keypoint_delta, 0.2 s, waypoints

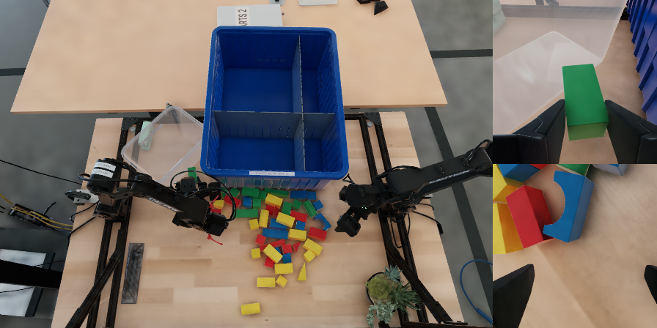R 305 986 257, -38 90 -20, 58 40 71, 80. L -187 969 394, -9 49 87, 99 1 10, 29. Camera 1037, -1 91 42, 100 1 0

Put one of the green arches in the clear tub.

L500500500472500497529501502
